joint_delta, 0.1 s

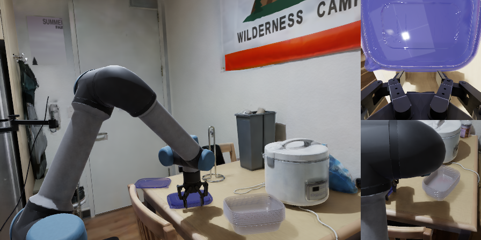R joints -162 -60 104 -134 -90 -54, 524 312 23, 1 1 -100, 95 -30 1, 60. Camera 19 -583 507, 46 88 -11, 88 -47 -6

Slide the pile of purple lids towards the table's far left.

R514516477510500512499
